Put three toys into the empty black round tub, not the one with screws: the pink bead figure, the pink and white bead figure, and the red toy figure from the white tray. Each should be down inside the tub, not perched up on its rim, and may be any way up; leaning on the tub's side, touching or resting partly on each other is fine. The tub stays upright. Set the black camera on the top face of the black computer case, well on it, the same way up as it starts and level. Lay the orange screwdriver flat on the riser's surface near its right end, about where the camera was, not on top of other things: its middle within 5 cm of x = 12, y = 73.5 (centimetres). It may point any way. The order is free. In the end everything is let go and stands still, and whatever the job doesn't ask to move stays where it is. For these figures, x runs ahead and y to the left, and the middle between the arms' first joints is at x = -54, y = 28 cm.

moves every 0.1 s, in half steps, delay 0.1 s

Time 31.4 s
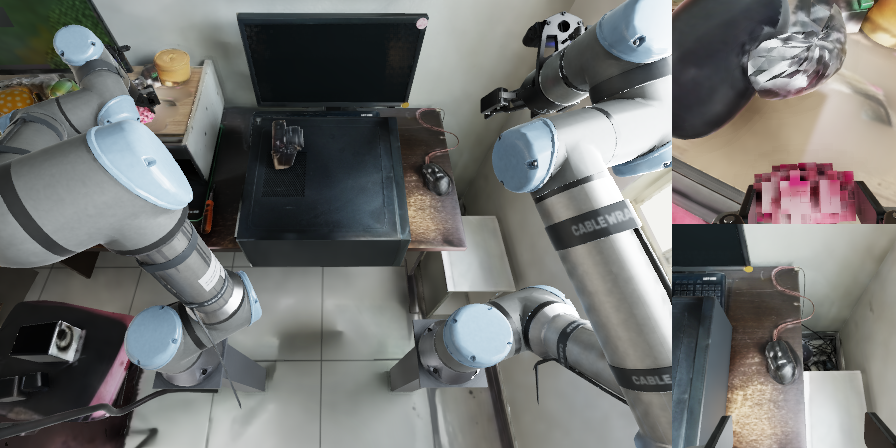C561 R586626382501587549600499500087 L365674433482591538591500542069

L358460388504528502490
L341470380504536502490
L331476377506542503490
L327480375506546503490
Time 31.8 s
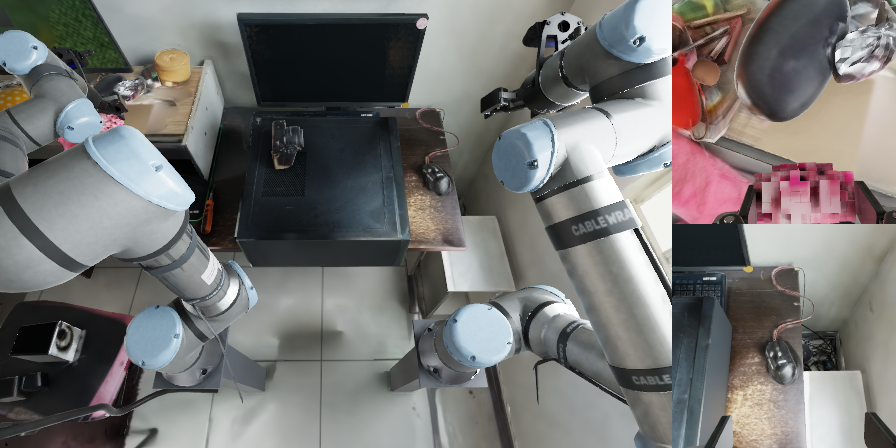C561 R586626382501587549600499500087 L349668421486590540595500532068

L323490378506552505490
L319496382508556505490
L313512396508562505490
L310530407508568505490
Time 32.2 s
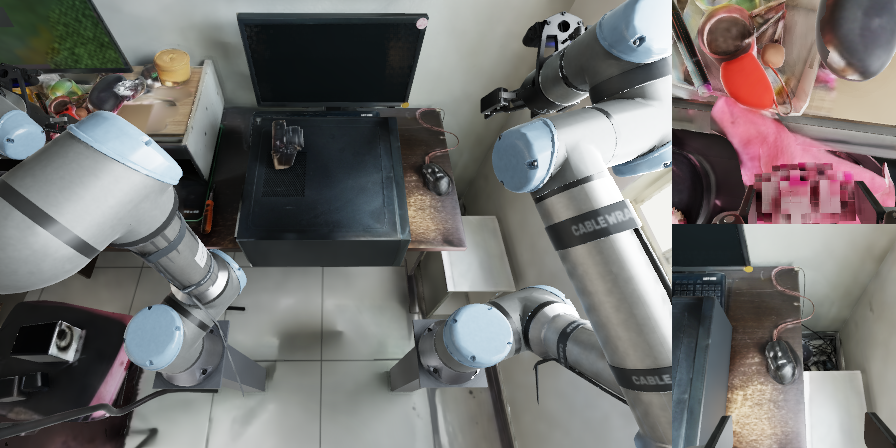C561 R586626382501587549600499500087 L328667407494589544599501512068

L312558430510572505490
L314580450510574505490
L327608479510572505490
L339628504510568505490
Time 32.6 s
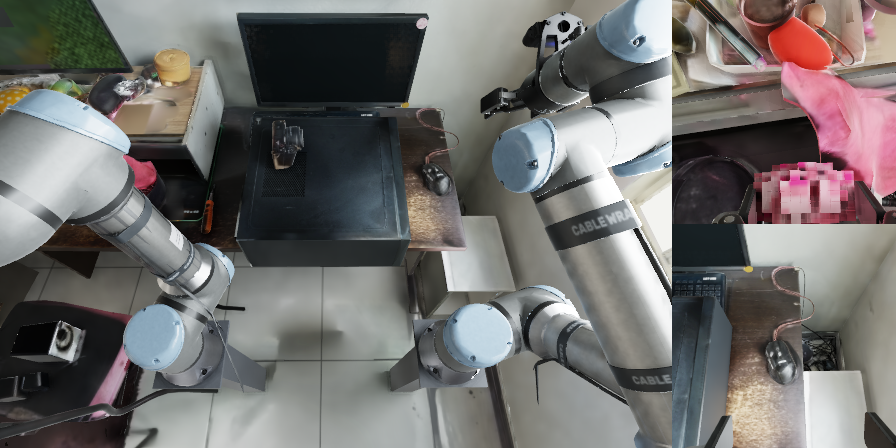C561 R586626382501587549600499500087 L306673398506588547599502483068

L358648531508560503490
L373660550506552503490
L398670558504538502490
L420678561504530502490
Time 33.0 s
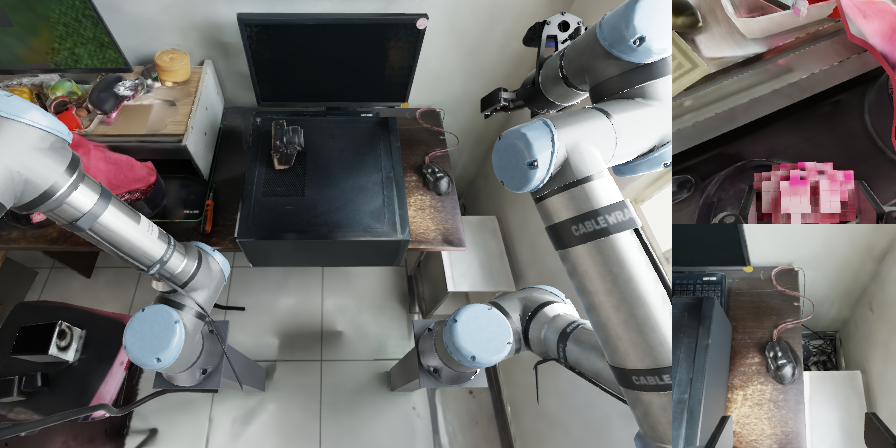C561 R586626382501587549600499500087 L288690400517587547591504459068

L447668547502518502490
L469656531502512502490
L484630519502506502490
L493608509
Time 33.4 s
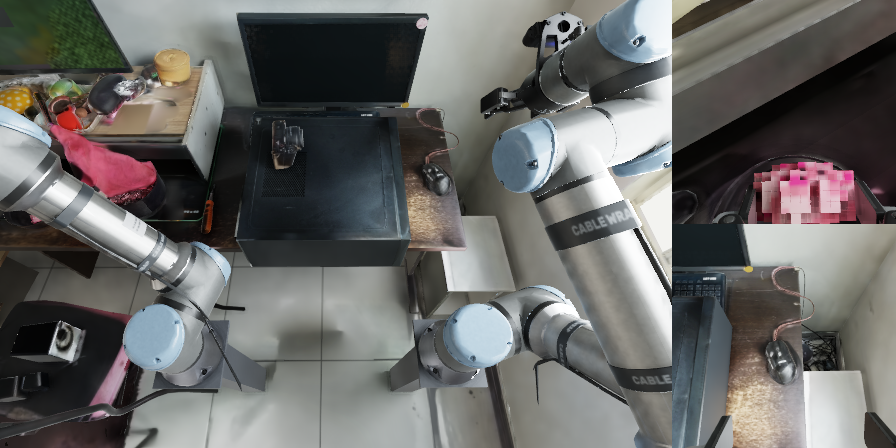C561 R586626382501587549600499500087 L280711406521586546587505451068

L500584504
L502566502
L502544502
L502530502
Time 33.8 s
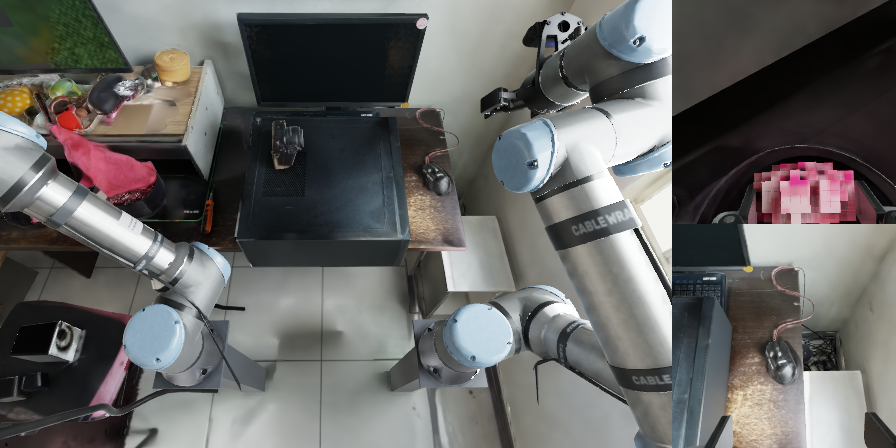C561 R586626382501587549600499500087 L279722406521586546587506450068

L502516502500502500516
L500510502500502500516
L500504500500502500516
L500502500500502500516
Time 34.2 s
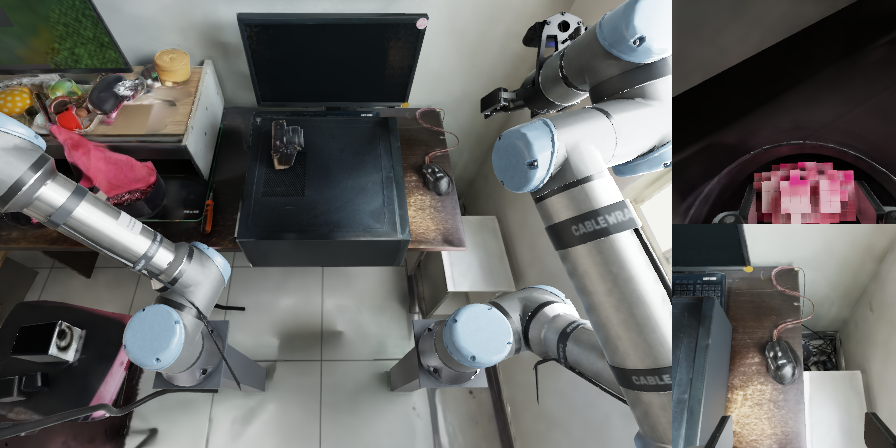C561 R586626382501587549600499500087 L279725407521586546586505450070

L500498500500502500512
hold
hold
hold
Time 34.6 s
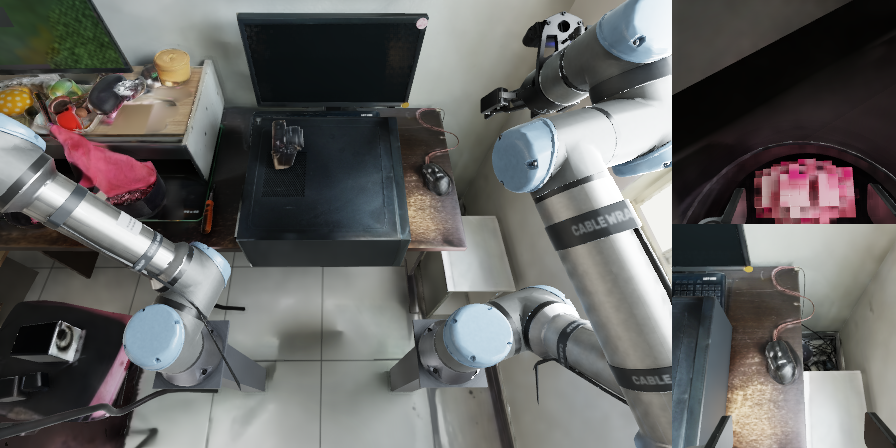C561 R586626382501587549600499500087 L279725407522586546586505449084

hold
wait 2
L498490498
L498480496
L495450487
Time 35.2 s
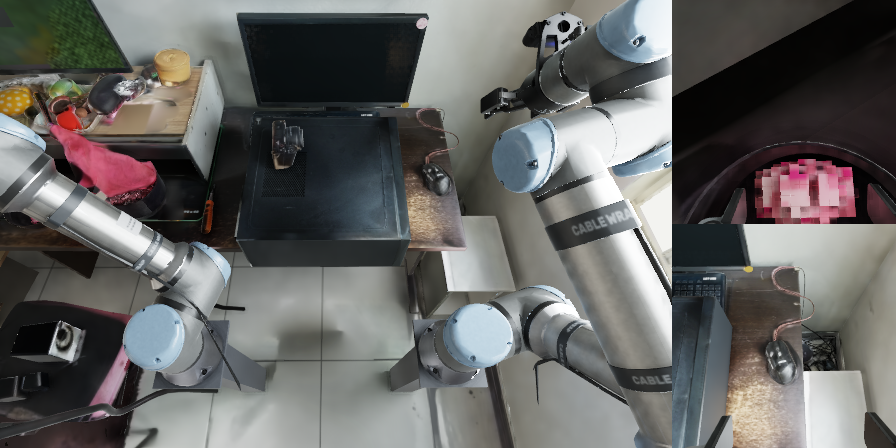C561 R586626382501587549600499500087 L279725407522586546586505449084

L492422481
L493382471500498500500
L493348465498496500500
L504322462492484499500
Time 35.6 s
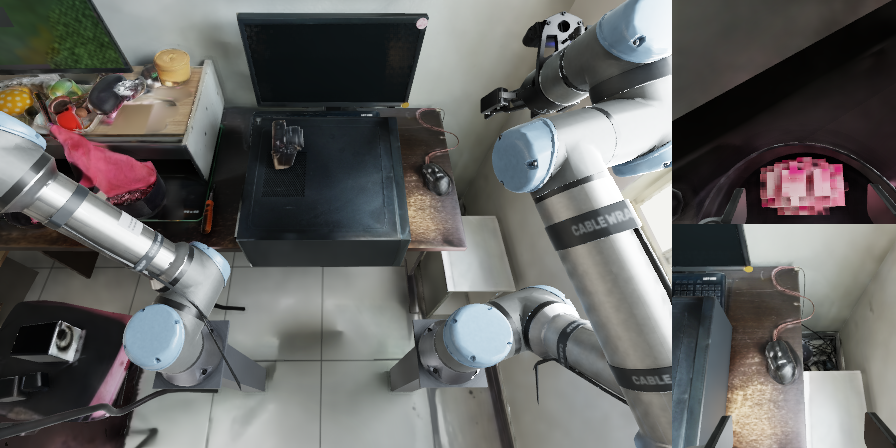C561 R586626382501587549600499500087 L279717405522586546586505449084

L512306463486472499500
L527300474474452497500
L540298486466436497500
L555316509458422494500
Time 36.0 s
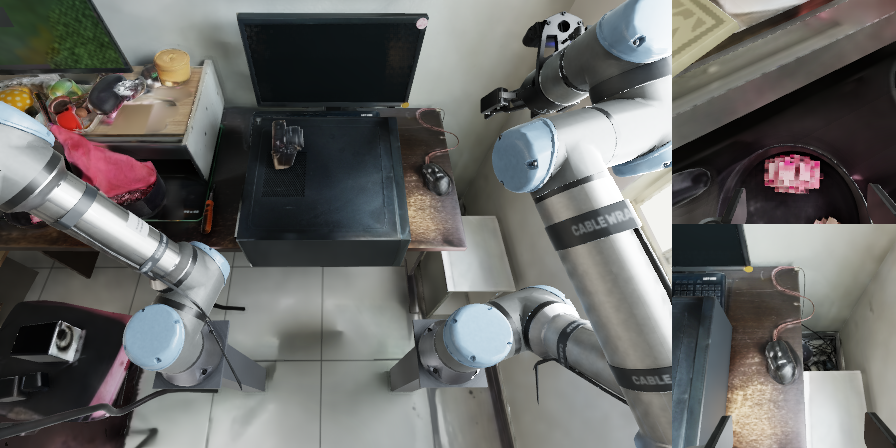C561 R586626382501587549600499500087 L280694401518589543591502458084

L566332528454414494500
L579360554452408493500
L589380575450404495500
L603406602452406495500
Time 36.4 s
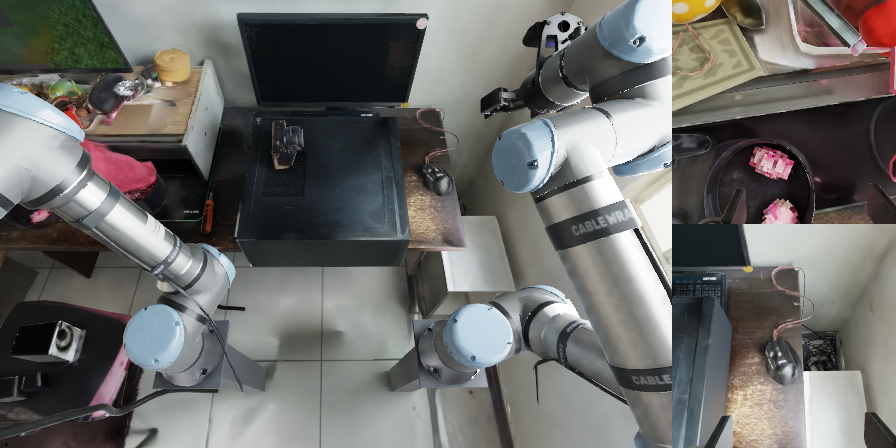C561 R586626382501587549600499500087 L287674404508595530599494491084

L612426625452408497500
L617452644458416498500
L620474654462426496500
L611488645470440497500
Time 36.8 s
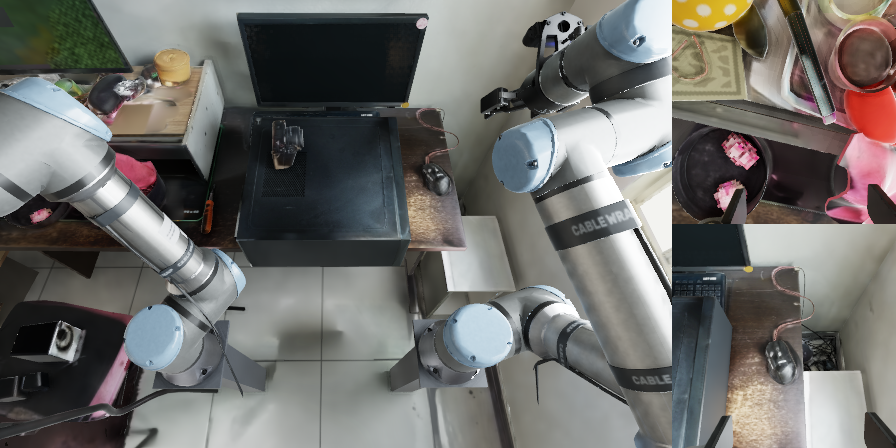C561 R586626382501587549600499500087 L300664418502599512596494529084

L600498634476454498500
L578502604482468498500
L559504580488478499500
L537504550492486499500
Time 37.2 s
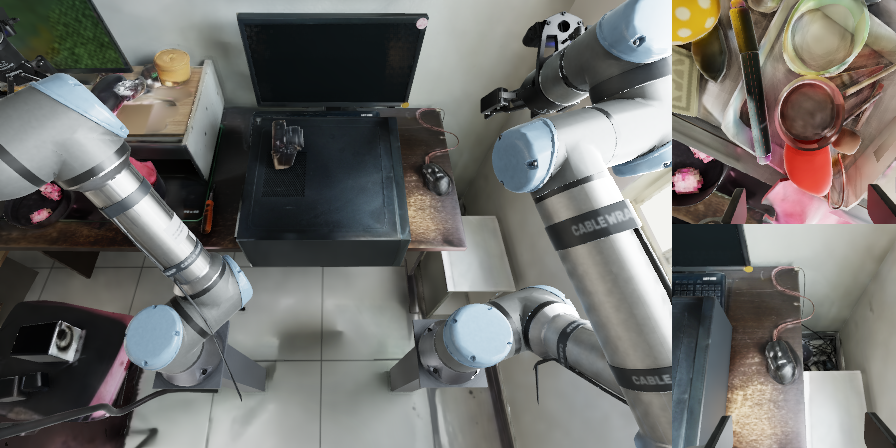C561 R586626382501587549600499500087 L312663434502600501587498548084

L523504530496492500500
L513504515
L505504509
L502504504
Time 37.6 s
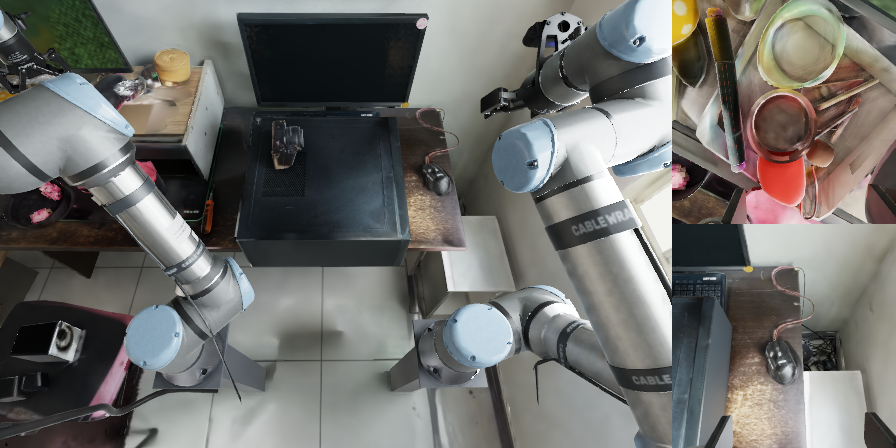C561 R586626382501587549600499500087 L315663439502600499586499552084

L500504502
hold
hold
hold
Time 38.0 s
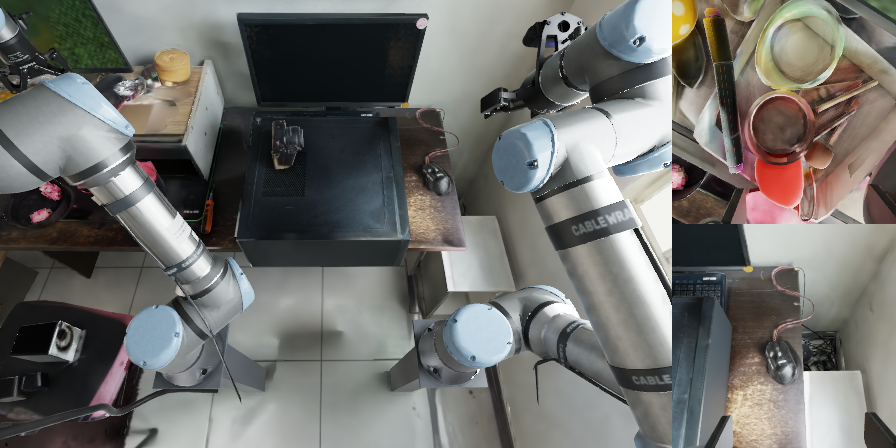C561 R586626382501587549600499500087 L315663439502600499585499552084

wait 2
L496508496500496500500
L493516493500494500500
L495532491
L495544493
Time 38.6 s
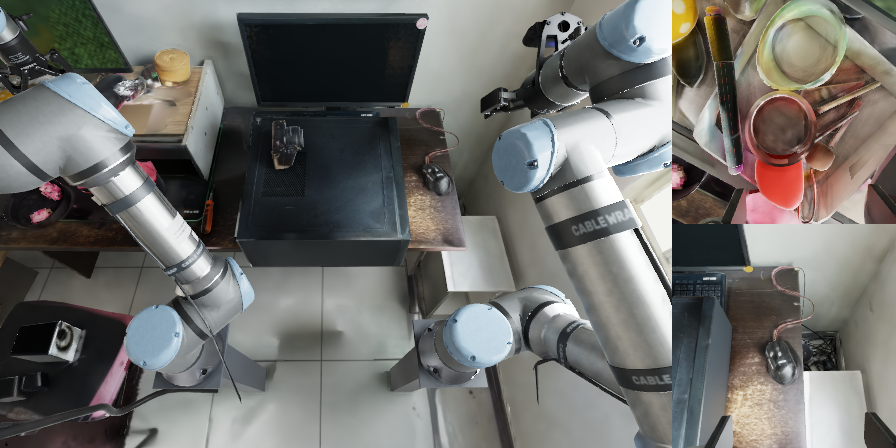C561 R586626382501587549600499500087 L315665439502600499585499553084

L499554494
L500560496
L500564496
L500568498
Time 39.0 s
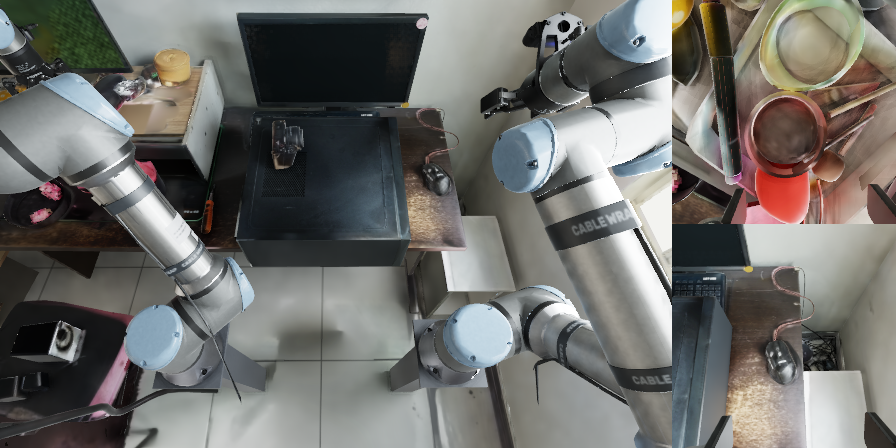C561 R586626382501587549600499500087 L315671438502600499584499555084

L500560498
L500554498
L500540498
L500530498
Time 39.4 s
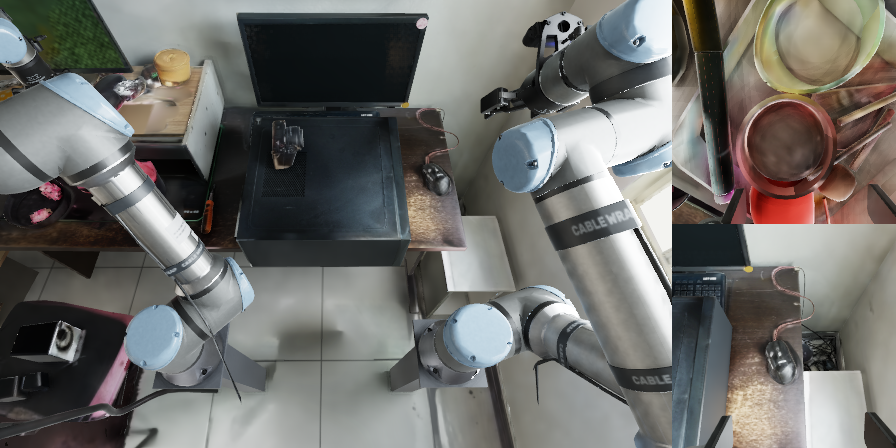C561 R586626382501587549600499500087 L315678438502600499584499555084

L500520498
L500512498
L500508498500500500460
L500504498500500500460
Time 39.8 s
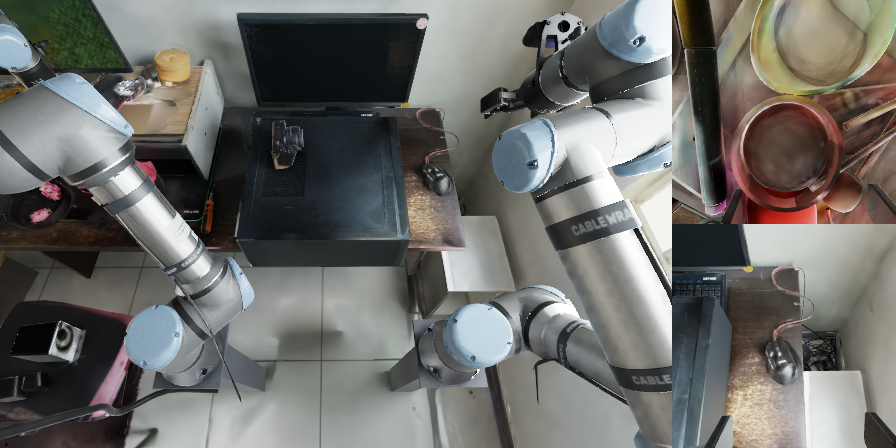C561 R586626382501587549600499500087 L315681438502600499584499555084

L500504498500500500460
hold
L500500500500500500460
L500500500500500500460
